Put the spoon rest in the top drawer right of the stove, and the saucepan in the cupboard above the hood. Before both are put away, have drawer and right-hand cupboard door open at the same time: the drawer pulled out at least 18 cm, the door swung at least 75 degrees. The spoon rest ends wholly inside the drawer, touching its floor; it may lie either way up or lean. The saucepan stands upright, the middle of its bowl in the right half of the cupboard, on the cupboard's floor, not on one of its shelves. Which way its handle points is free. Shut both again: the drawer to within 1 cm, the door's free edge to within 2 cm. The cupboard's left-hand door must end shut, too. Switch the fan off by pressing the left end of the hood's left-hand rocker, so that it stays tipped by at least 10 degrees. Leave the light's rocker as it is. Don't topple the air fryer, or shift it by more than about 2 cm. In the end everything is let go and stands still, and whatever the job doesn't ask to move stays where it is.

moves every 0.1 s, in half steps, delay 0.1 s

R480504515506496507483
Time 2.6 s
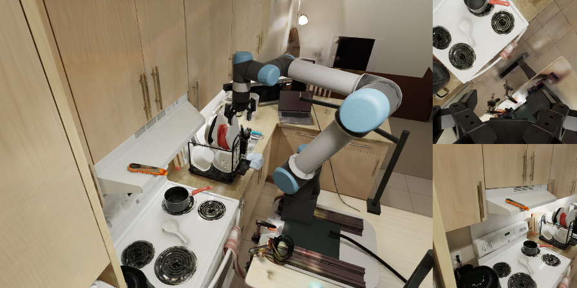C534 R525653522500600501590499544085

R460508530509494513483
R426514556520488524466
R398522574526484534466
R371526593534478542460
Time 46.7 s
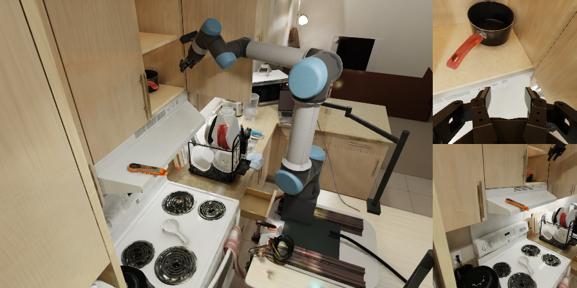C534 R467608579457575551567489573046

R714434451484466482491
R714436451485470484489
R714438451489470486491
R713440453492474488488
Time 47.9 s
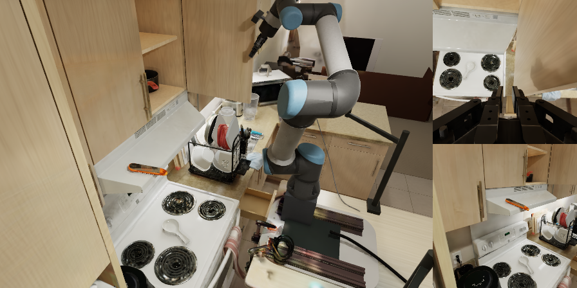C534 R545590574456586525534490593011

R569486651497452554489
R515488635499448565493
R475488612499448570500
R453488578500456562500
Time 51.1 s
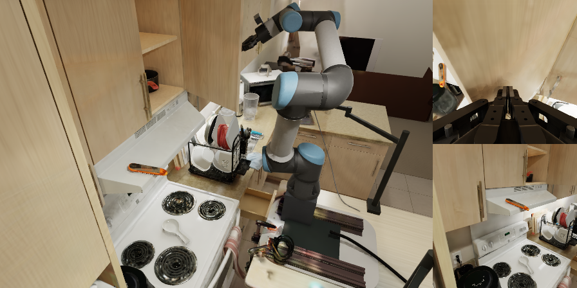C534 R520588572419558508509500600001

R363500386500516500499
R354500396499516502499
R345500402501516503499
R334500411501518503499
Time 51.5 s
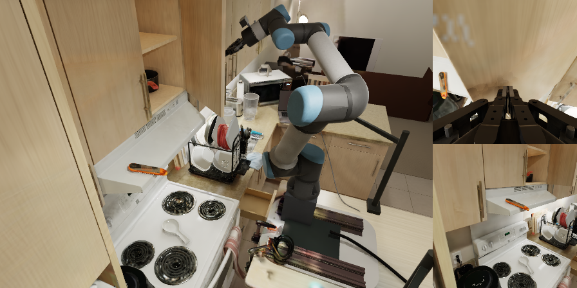C534 R504588559420558513515500599001

R324502419501518503499
R314502430501518503499
R307502440499518502499
R303502455499518502499
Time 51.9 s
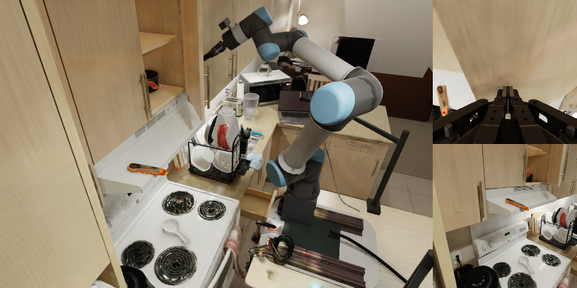C534 R481588548421558519523499597001

R299500467499518502499
R302500481499518502499
R307500493501518503499
R322502504501516503499
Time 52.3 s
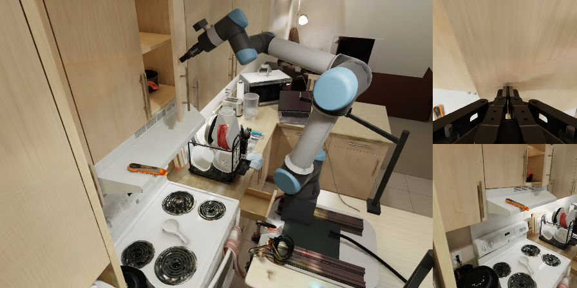C534 R460588546422558524530500595001

R336502513502514501499
R358502516500512500499
R378502521500510500499
R406502518500508500499
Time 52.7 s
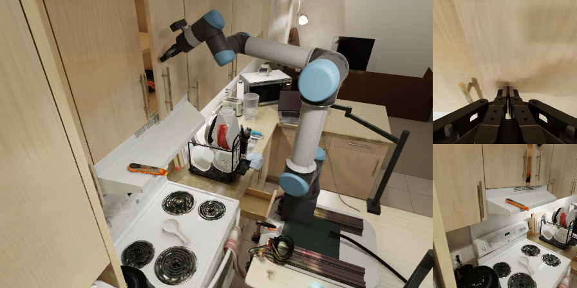C534 R440588547424558529536500593001

R429502516500506500499
R454502510
R471502506
R483502503
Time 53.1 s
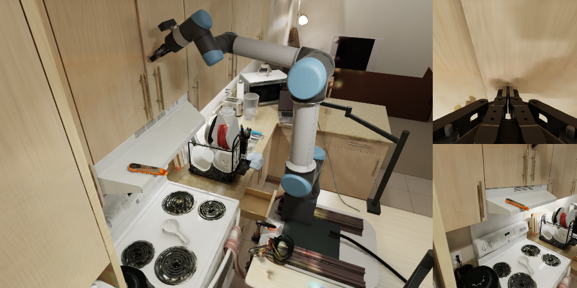C534 R431588549424558531538500592001

R491502500
R496502500
hold
hold
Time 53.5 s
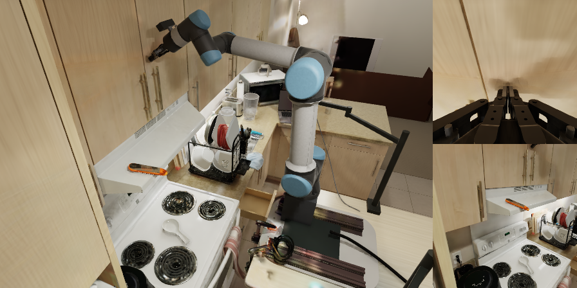C534 R429588549425558532539500592001

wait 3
R505498498
R511498496
R525500489
R538500484
R563518469502502496514
R581536458502504492509
R585584449502506486521
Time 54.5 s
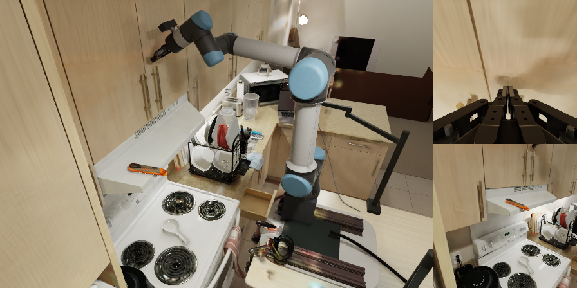C534 R433589547425558532539500592001

R581628443503506479521
R571666442503506475524
R561692444502504472520
R553708447503504470525
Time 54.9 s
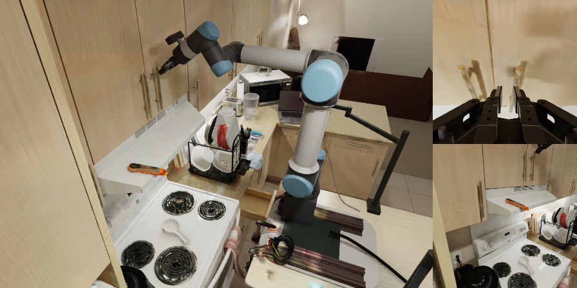C534 R443605540431564535541495591022

R548716449503504470520
R545720450503502470518
R543720449503502470514
R543724449503502470509
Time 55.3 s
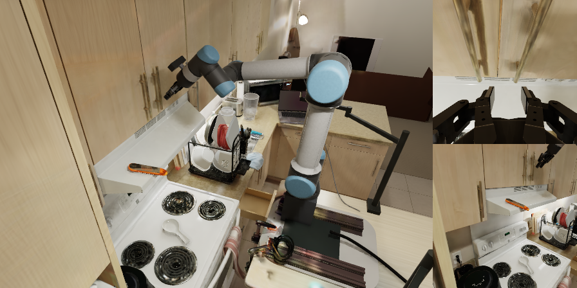C534 R447628535439571536542490590040

R545724450501500470505
R545726450500500471500
R547726451500500471500
R546726453501500474500
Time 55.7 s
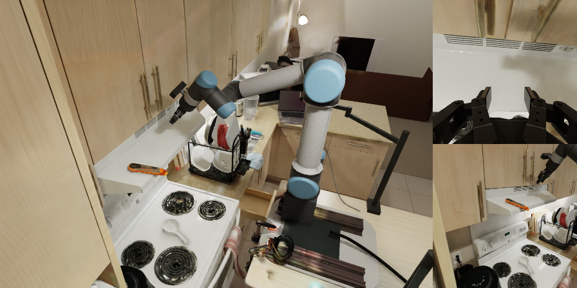C534 R452654529448577537540484590047

R545726455500500476500
R542726457499502478500
R538728460497502479500
R533728462496504480500
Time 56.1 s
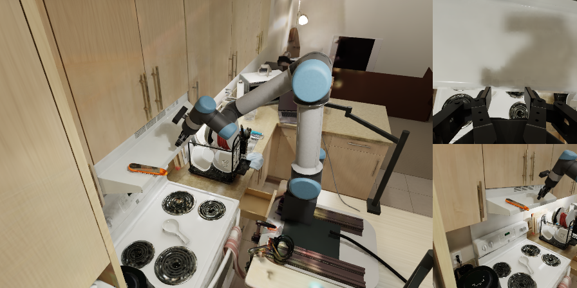C534 R457685523457583537539480590047

R529730465496504480500
R526730468495506482500
R522730471494508484500
R515730476491510485500
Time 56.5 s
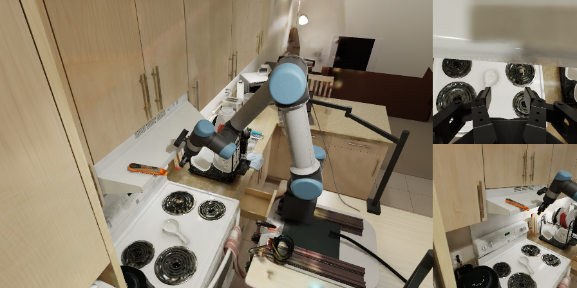C534 R459709520463586536539479590047

R508730482489512486500
R496730489484516486500
R482730496480520486500
R470728504477524487500
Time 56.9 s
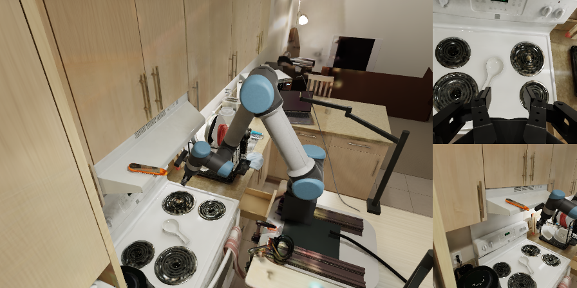C534 R460740518471590533543481588047

R460726510475526486500
R454726514475530488500
R451724519475530488500
R449724520475532488500
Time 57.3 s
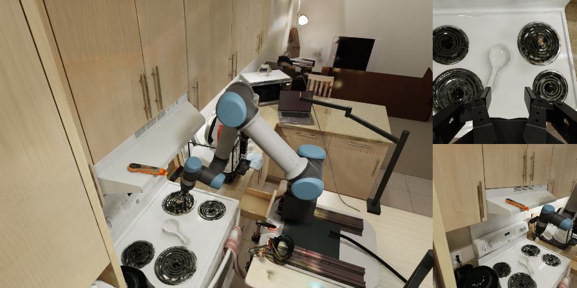C534 R455763518478594528550486585047

R448724522474534490500
R450724523476534491500
R451724521475534493500
R455708521477532494500
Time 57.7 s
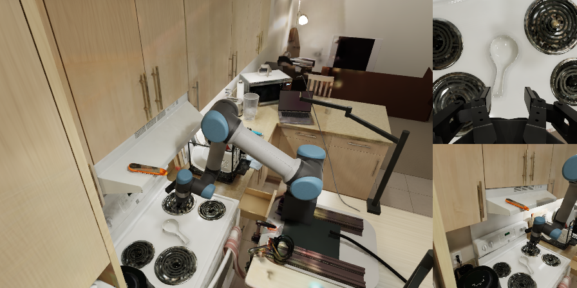C534 R448790521485597520561493579047

R459694518478530494500
R468660516482526496500
R474630512486522498500
R485588509490514498500
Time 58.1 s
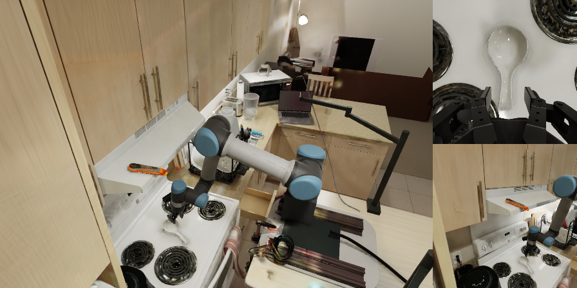C534 R443813523489599513570498571047

R493556506494510499500
R498530504496504498500
R501516503
R503508503
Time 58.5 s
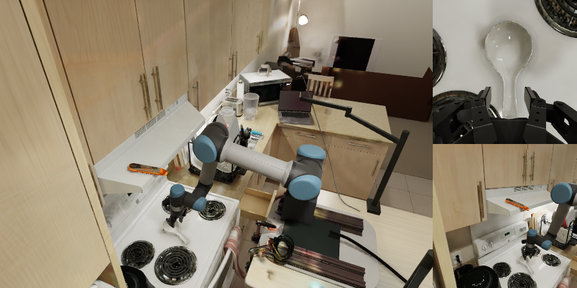C534 R441821524490599511573500568047

R504504502
R504504502
hold
hold
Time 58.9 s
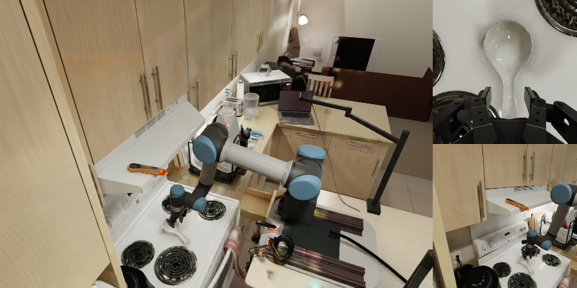C534 R441822524491599511573500568047

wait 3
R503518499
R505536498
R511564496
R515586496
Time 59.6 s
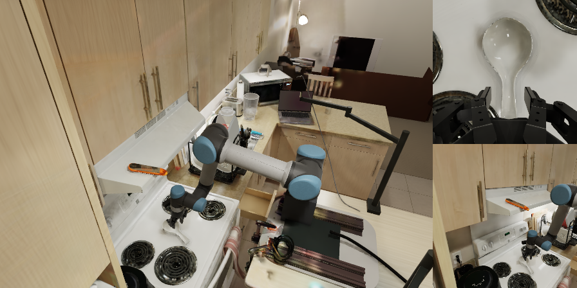C534 R442825524491599510573499568047

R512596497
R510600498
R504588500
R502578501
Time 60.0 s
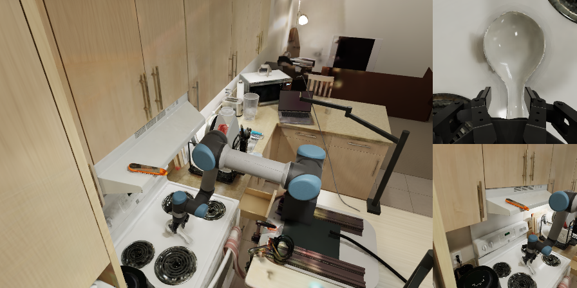C534 R443835523491599510573499568047

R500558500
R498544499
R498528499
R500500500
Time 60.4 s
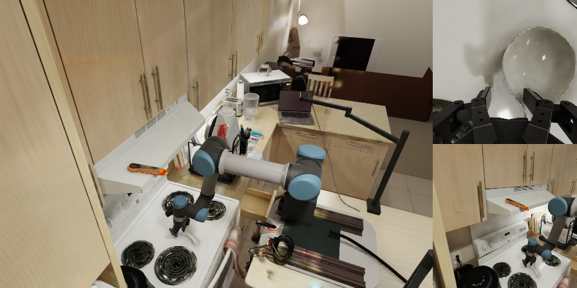C534 R444842523491599510573499568047

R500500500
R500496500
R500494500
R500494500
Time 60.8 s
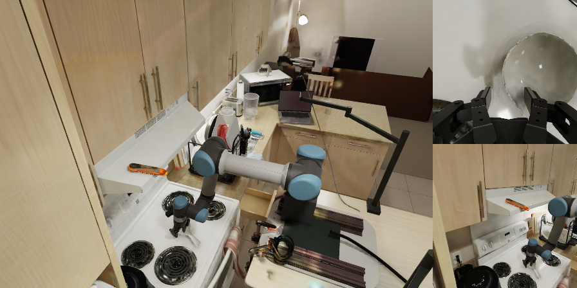C534 R444843523491599510573499568047

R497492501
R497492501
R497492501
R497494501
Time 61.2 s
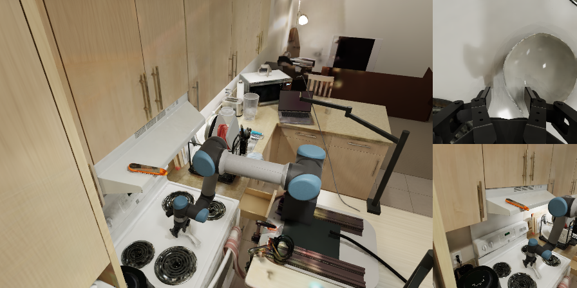C534 R444842523491599510573499568047

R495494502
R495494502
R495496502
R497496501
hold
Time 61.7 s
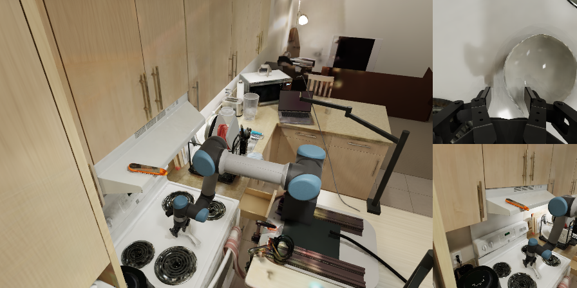C534 R444842523491599510573499568047

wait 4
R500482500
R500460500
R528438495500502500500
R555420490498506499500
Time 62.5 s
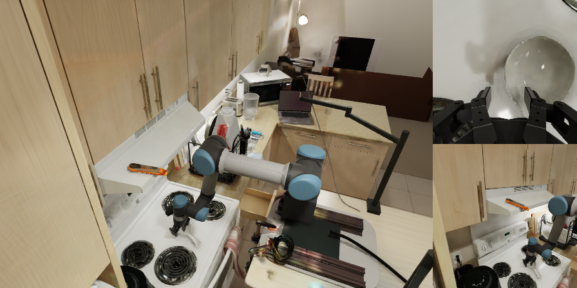C534 R444840523491599511573500568047

R581420487498508499500
R600422484498510499500
R594436486500510500500
R585448486500510500500
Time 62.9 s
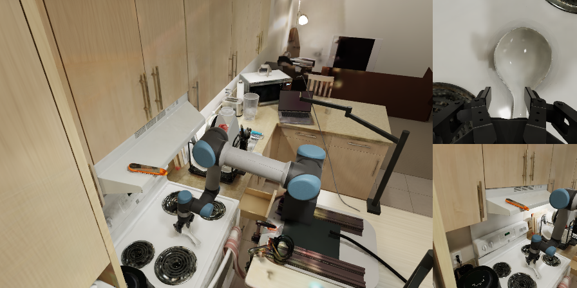C534 R452830522491599510575500566047

R560464490500508500500
R537478495
R521488498
R509494500
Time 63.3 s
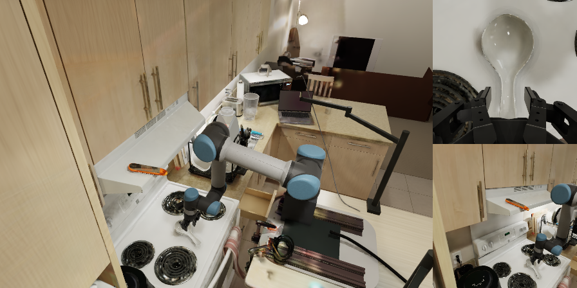C534 R461825521492599510577500563047

R504498500
hold
hold
hold
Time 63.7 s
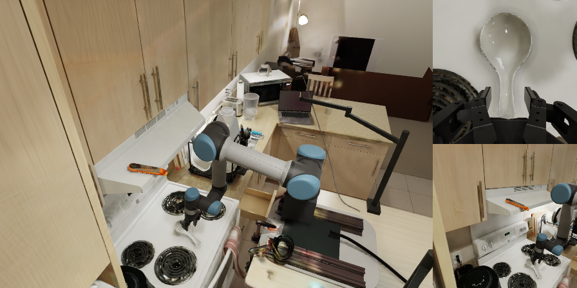C534 R461825520492599510578500563047

hold
R499524502
R497548501
R498578499
R501600498
R503606497
R503602497
